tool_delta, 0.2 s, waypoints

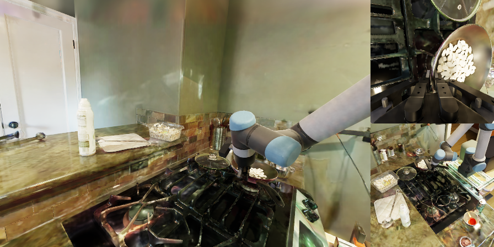R 272 312 569, 32 86 39, 57 -51 65, 6. Camera 414, 1 19 98, 100 -7 0

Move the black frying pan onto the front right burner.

R499497506500499500494
